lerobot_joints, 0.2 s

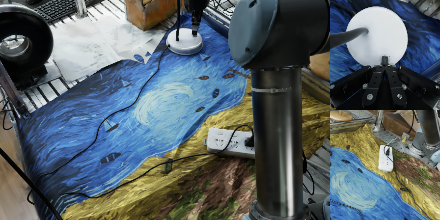R joints -29 -48 53 -95 -90 -70, 723 -288 51, 0 0 -100, 66 -75 0, 0. Camera 127 395 726, 45 -41 -80, -65 -76 2
{"j1.pos": -29.1, "j2.pos": -47.8, "j3.pos": 53.4, "j4.pos": -95.2, "j5.pos": -89.5, "j6.pos": -69.5, "grip.pos": 0}

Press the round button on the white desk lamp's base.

{"j1.pos": -29.4, "j2.pos": -48.2, "j3.pos": 55.4, "j4.pos": -97.0, "j5.pos": -89.5, "j6.pos": -69.8, "grip.pos": 0}
